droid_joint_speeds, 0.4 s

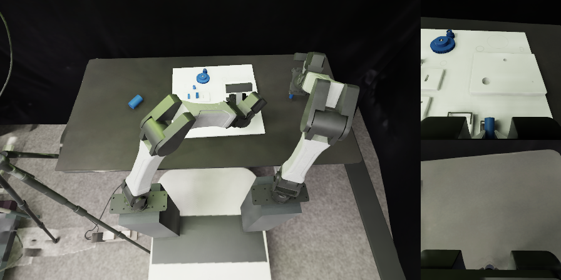R joints -19 102 63 -10 -6 -6, 412 -379 58, 66 -12 -75, -18 -98 0, 13. L joints -59 122 84 -13 -44 -44, 341 -127 44, 83 -2 -56, 0 -100 4, 11. Camera -192 2 830, 46 -2 -89, -6 -100 -1

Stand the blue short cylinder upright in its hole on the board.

[0.00, 0.00, 0.00, 0.00, 0.00, 0.00, 0.96, -0.01, -0.01, -0.04, 0.02, 0.00, 0.00, 0.99]
